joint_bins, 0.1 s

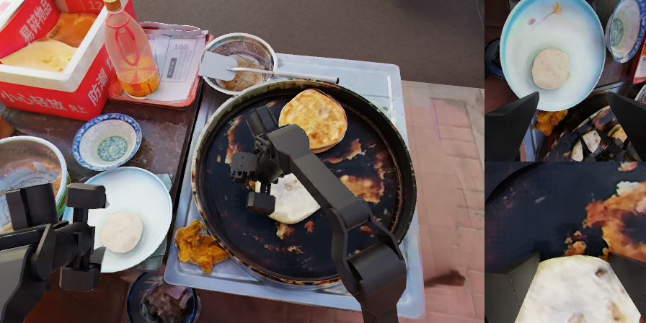R joints 17 133 111 -59 -10 -57, 457 -80 26, 9 21 -97, 96 -27 4, 86. L joints 5 84 66 -44 9 -74, 355 252 139, 47 -12 -87, 85 -20 49, 86. Camera 152 -3 753, 46 -6 -89, -13 -99 0

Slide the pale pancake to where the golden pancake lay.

126 125 122 130 127 122 255 128 128 128 128 128 128 255
